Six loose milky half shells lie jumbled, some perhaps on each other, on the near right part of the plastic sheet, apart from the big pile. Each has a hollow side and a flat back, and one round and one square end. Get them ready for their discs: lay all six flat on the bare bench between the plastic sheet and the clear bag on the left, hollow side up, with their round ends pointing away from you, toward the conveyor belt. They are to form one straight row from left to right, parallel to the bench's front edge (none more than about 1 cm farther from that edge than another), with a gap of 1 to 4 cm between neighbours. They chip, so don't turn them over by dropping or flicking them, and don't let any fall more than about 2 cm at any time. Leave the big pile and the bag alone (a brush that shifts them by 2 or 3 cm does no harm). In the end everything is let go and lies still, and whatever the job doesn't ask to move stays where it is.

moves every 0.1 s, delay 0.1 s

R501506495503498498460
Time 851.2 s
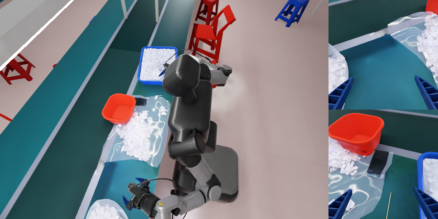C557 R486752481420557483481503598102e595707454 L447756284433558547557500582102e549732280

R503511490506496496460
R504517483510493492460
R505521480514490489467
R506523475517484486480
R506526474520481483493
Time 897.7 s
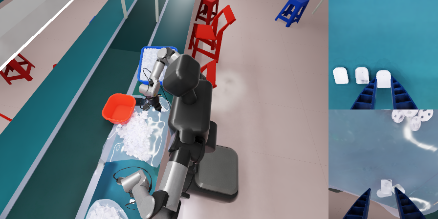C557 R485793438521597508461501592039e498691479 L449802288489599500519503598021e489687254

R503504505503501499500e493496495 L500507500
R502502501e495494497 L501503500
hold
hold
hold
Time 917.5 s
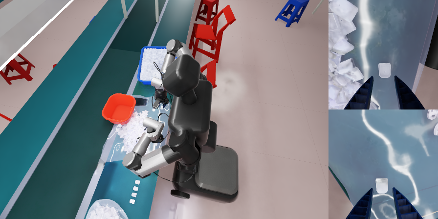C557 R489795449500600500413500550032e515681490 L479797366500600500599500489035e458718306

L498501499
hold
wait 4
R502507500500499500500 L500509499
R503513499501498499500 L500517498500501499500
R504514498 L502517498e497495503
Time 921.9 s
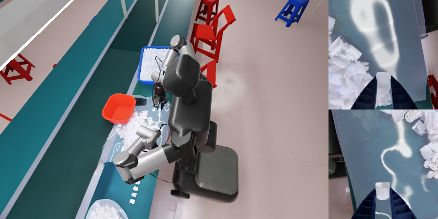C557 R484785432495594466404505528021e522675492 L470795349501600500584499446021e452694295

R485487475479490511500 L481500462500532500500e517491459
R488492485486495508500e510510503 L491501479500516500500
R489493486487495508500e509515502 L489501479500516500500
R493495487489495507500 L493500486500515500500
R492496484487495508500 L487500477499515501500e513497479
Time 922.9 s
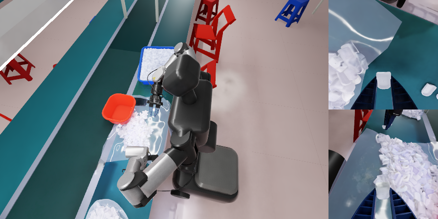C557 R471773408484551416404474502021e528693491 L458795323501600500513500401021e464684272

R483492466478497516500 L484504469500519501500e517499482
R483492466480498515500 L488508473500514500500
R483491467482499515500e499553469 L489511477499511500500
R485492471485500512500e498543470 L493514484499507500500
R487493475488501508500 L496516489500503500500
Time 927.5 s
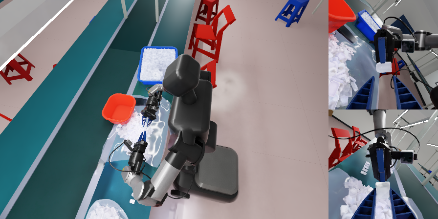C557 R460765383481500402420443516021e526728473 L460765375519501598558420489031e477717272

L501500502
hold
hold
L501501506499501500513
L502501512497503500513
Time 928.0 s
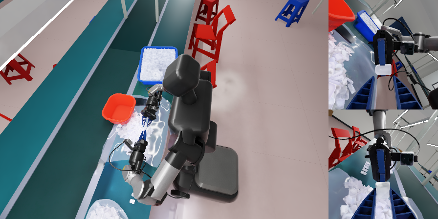C557 R460765383481500402420443516021e526728473 L460765376520500598557418489033e476718273

L504500515498503501507
L504499515499503501500
L504500511
L502499508
L502500504
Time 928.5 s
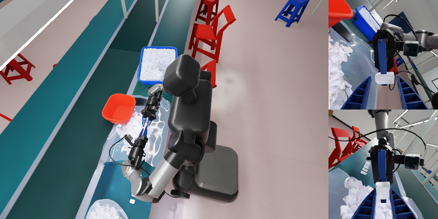C557 R460765383481500402420443516021e526728473 L461765382523503597557418489043e473718276

L502500502
hold
hold
L501500501500500500482
L501500501500500500482
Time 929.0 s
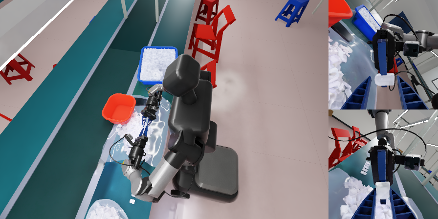C557 R460765383481500402420443516021e526728473 L461765383523503597557418489039e473718276

L501500500500500500490
L501500500500500500495
L501500500500500500495
L501500500500500500495
L501500500500500500505
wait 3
R499500500500500500514
R499500501500500500514 L500500499
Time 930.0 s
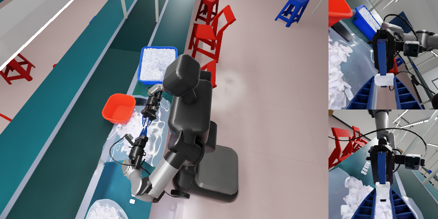C557 R460766383481500402420443516023e526727473 L462765383523503597557418489030e473718276

R501500506500500500509 L498500492
R502501512 L496500486499500501500
R504502521 L493503479495499505500
R505502527 L493504475492500508500
R505503530 L493507470488501511500
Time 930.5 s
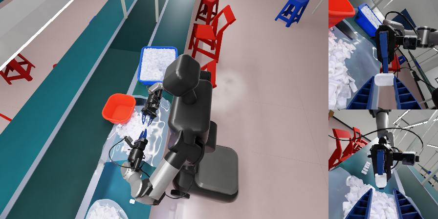C557 R461765388481500402420442515034e527726474 L461766377523508597560421492030e474713272

R506503531 L492509466485502514500
R505503524 L492512462481504518500
R503503517 L493514461478505521500
R501501509 L493514461476507522500e506459485
R500502504 L494515461475509522500e505461490
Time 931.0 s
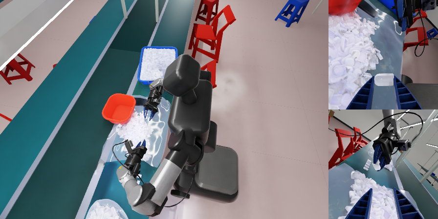C557 R463765399481500402420442515034e528724477 L458773357521547586582444511030e475695263

R501501502 L492514462475512522500
L493515462474514521500
L492514464475515519500
L493514465475516517500
L493516465475516515500
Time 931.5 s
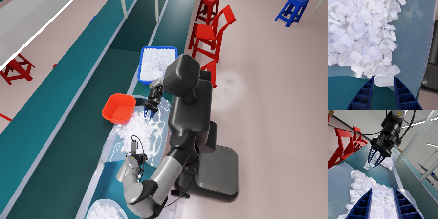C557 R463765400481500402420443516034e529723477 L456783336512587548598483507030e474679263

L495517467476516512500
L496519471479514509500e491513507
L496520474482512507500e492520506
L498521481487508504500
L499521486490507503500
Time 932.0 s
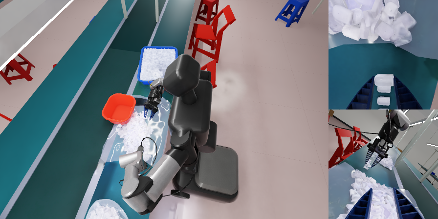C557 R463765400481500402420443516034e529723477 L453793320502600508599499485030e469681267

L499521489493504502500
L500520494496501500500
L499516496e500516501
L499512498e503514499
L499506499
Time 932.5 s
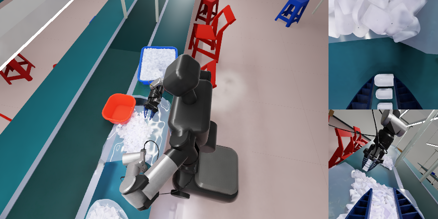C557 R463765400481500402420443516034e529723477 L453803317500600499598500479030e466688270

L498502499
L497500499
L497500500
L497499500
L497499500
hold
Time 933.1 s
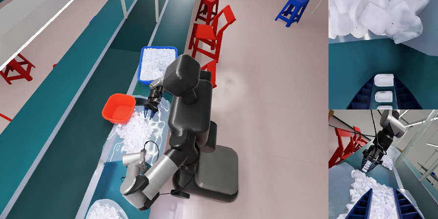C557 R463765400481500402420443516034e529723477 L453804317500600499598500480030e466690270

hold
L499499500500500500514
L500499500500500500514
L499493499500500501509
L500487499
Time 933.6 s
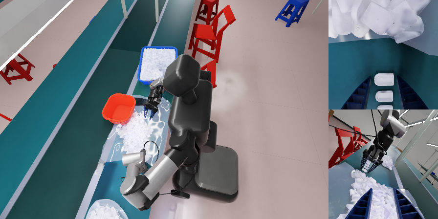C557 R463765400481500402420443516034e529723477 L453803316500600499598500480043e467689270

L499479497
L499473494
L496468485
L494466477
L492467467
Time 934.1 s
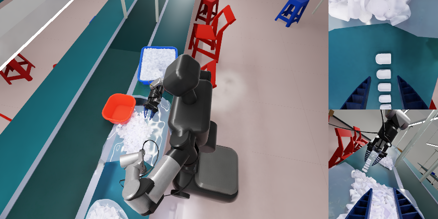C557 R463765400481500402420443516034e529723477 L452790311500600499598500480043e472680264

L491468462
L492473466
L492478471
L494485480
L495490486
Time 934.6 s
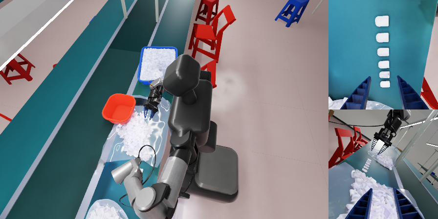C557 R463765400481500402420443516034e529723477 L449777294500600499598500479043e485668257

L498495494
L500498498
L500500501
hold
hold
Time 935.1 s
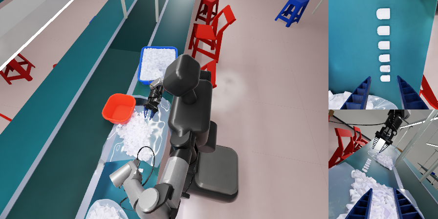C557 R463765400481500402420443516034e529723477 L448775292499600499598500480043e488667256

hold
hold
hold
hold
hold
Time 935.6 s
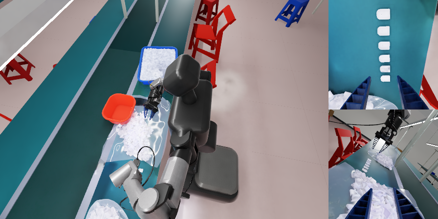C557 R463765400481500402420443516034e529723477 L448775292499600499598500480043e488667256

hold
hold
hold
hold
hold
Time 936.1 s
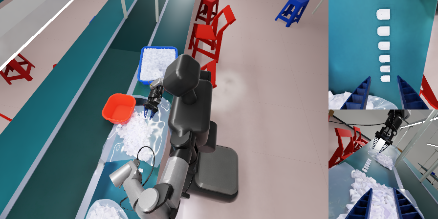C557 R463765400481500402420443516034e529723477 L448775292499600499598500480043e488667256

done
